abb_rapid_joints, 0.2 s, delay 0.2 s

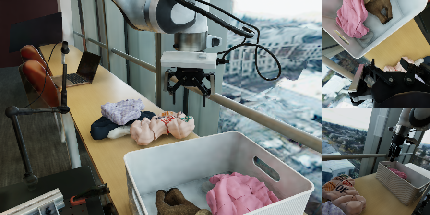R joints 7 20 8 -106 -2 129 -37, 629 166 254, 5 5 -100, -79 61 -1, 86. Camera 295 -420 527, 35 85 -39, 92 -38 0
MoveAbsJ [6.7,20.1,8.2,-105.6,-1.6,129.4,-37.2], vmax, fine, tool0;
g_MoveTo 86.2;

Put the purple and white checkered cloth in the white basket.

MoveAbsJ [11.6,19.3,10.2,-106.4,-2.6,131.0,-30.4], vmax, fine, tool0;
g_MoveTo 86.0;
